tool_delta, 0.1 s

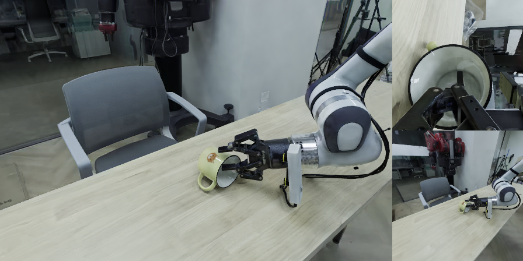R 67 388 522, -97 21 15, -19 -97 11, 46. Camera 473, -1 50 86, 100 1 0

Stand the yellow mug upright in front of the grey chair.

R501498501501500500499
